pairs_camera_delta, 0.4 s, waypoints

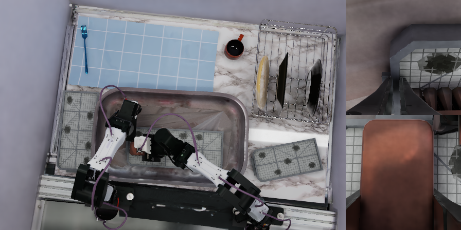R -113 136 1457, -83 6 55, 3 -99 15, 52. L -178 88 1480, 1 5 100, 100 5 -1, 7. Camera 1505, 0 -14 -99

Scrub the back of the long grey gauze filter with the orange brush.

R: position x=+71 y=+9 z=+8 rotation rx=-1.2 ry=+2.3 rz=+0.3 grip=-39 | L: position x=-1 y=+5 z=+10 rotation rx=-0.7 ry=+0.3 rz=-0.1 grip=-7
